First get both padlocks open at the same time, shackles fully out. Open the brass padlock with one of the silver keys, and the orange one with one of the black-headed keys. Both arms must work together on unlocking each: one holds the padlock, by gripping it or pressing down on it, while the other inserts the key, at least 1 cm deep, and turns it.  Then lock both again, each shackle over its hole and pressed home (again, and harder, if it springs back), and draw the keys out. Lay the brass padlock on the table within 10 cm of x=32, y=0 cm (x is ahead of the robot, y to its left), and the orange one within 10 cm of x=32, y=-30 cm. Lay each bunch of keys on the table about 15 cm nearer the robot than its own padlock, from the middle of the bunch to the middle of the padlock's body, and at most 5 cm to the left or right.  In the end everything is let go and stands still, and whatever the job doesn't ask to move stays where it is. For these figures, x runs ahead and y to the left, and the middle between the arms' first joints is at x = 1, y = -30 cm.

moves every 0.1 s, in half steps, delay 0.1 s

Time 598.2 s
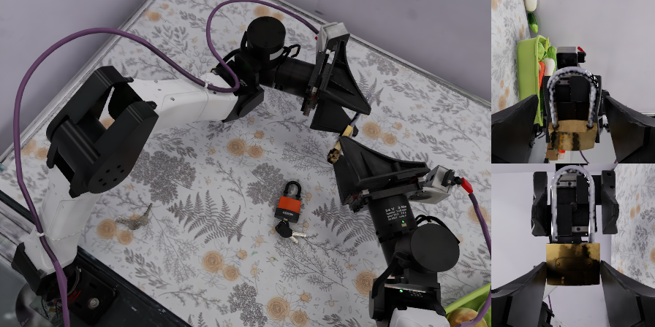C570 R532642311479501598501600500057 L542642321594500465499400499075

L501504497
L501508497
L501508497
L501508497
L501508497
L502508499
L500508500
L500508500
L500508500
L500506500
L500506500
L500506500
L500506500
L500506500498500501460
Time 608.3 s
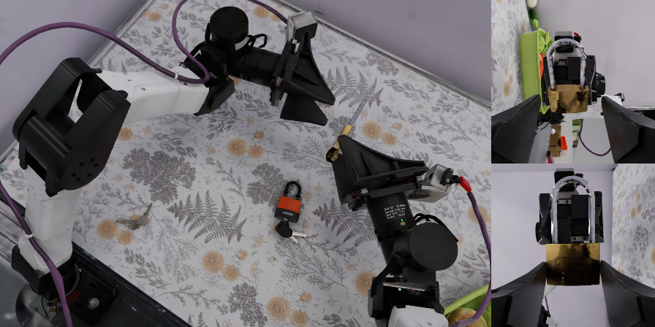C570 R532642311479500598501600500057 L529641324594500466499400498069

L503506501
L503506501
L503506501
L503504501
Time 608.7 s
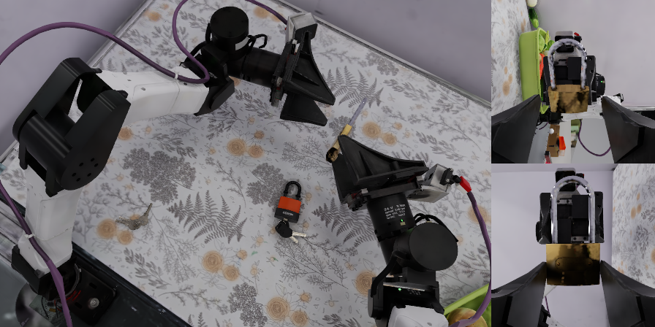C570 R532642311479500598501600500057 L529642324594500466500400499069

L503504501
L503504501
L503504501
L503504501
L501504502
L501504502
L501504502
L501504502
L488504503502498503500
L476504503507496507500
R491504501498498494490 L446504504516492518500
R481508503500494488490 L418494502525488524500
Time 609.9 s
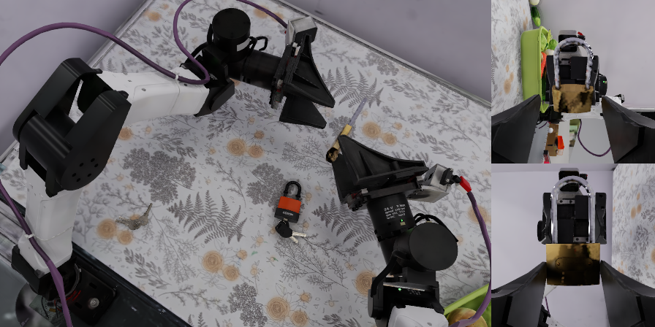C570 R532643311479500598501600500057 L527646323594507466507400500069

R455520507498486471490 L387476508537482531500
R430528514500478455490 L369472515546478535500
R404538521499470439490 L351494512548476545500
R383546521499464427490 L338520506546476556500
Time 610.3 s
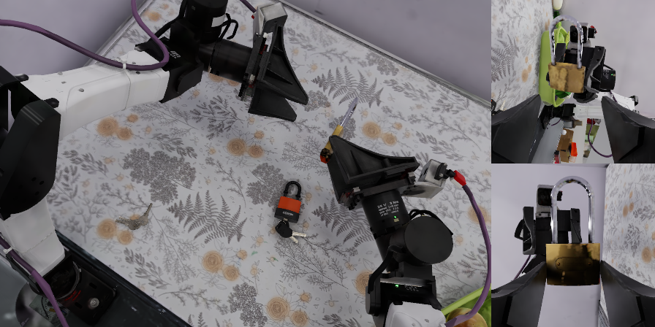C570 R526645313473504596514599499057 L512637326595522478518403483069

R378556521498462418490 L327538501542476566500
R381564519497462414490 L319538499543476567500
R386570518496462412490 L317530496544476569500
R389574516495462411490 L317520496548478567500
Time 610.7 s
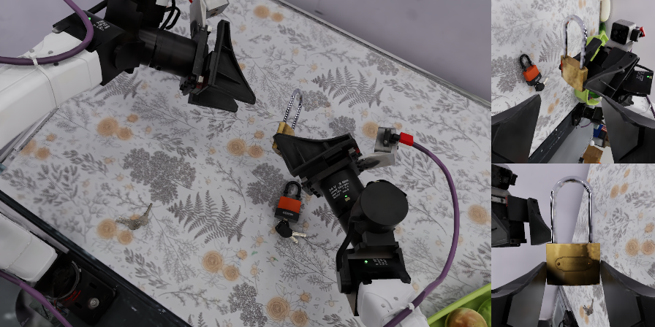C570 R504652317456519588551586507057 L485639328584554502551420468069

R394578516494464409490 L315516497548478567500
R397578514494464409490 L315518497545478566500
R402580513494466409490 L315522500543476567500
R405582511494466409490 L315522500541476568500
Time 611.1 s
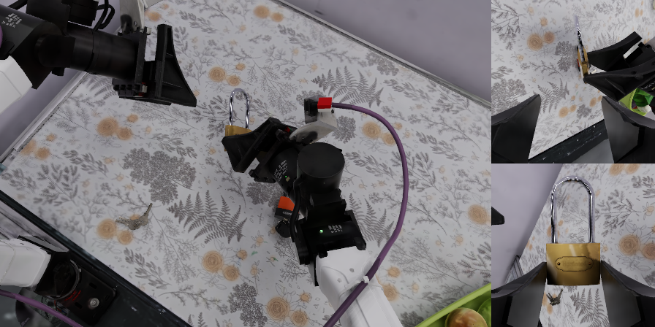C570 R487658320450534580574565518057 L463638328567570524573443461069

R408582509493466407490 L316518502541476568500
R412582507493464407490 L315514504543476567500
R415582505493464407490 L330512505540476562500
R420582501491464408490 L342510506538480559500
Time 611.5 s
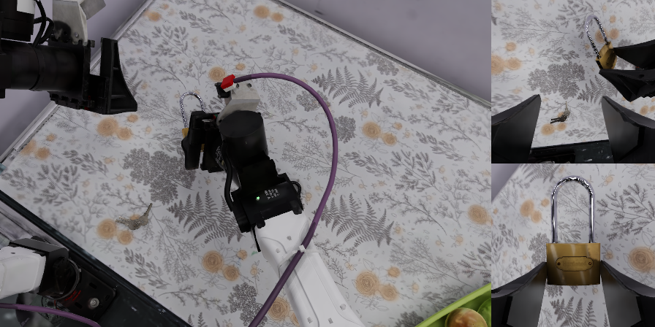C570 R469667325453552571588533534057 L438639328541578547590475464069

R446600494491472420490 L381508507527486547500
R470618486490478433490 L411506509521490536500
R504618476488488451490 L445504511513496525500
R523600483490494466490 L467502512510498515500
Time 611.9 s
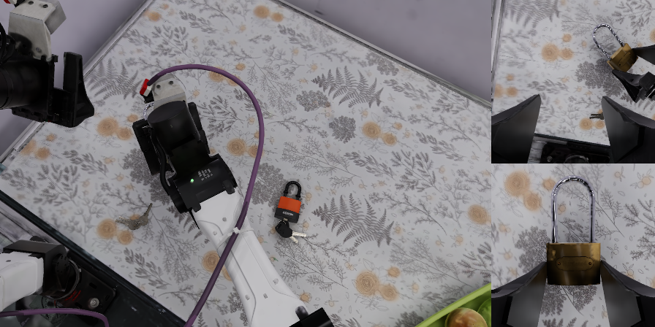C570 R456681325461567563588508546057 L424640328523579557595495468069

R529564493498500478490 L480498513508500509500
R522532500503500486490 L486496511508500505500
R515518502504500491490 L488496510508498505500
R513512501505500492490 L488496510507498503500
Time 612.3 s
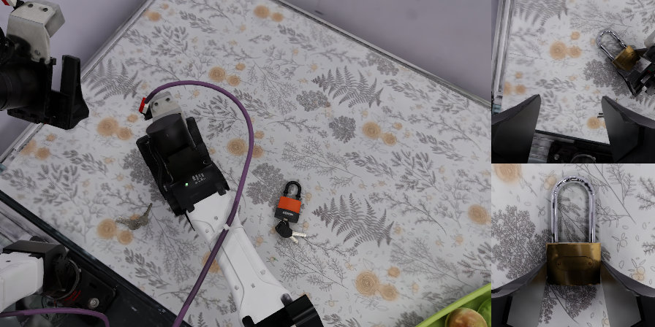C570 R458689324465570562588504546057 L423640328521579557595498468069

R513512499502500492490 L490496511507498503500
R514514496502500492490 L494496509
R514512496500500493524 L499496506
R514512496500500493524
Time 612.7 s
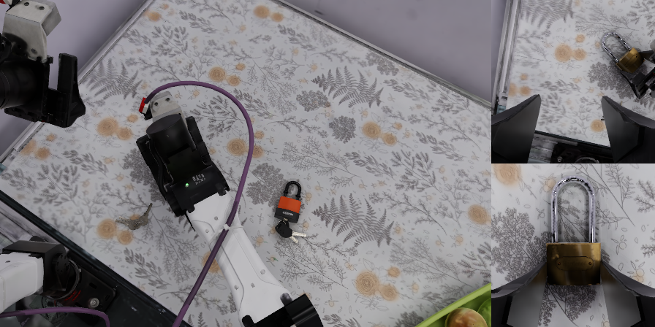C570 R458689325464569563588503547057 L422640329520578560595500469069

R515512493497500492523
R514514489495500492500
R513510487496500493500
R511510488494500494500
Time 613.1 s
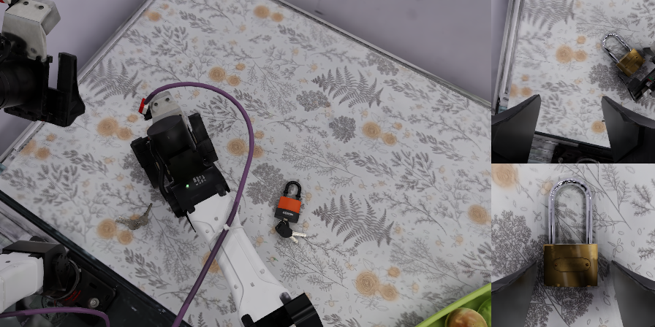C570 R458689325465568564588501547080 L422639329519578560595501469069

R509508487492500495500
R509508487493502497500
R507508488493502497500
R507508488493502497500
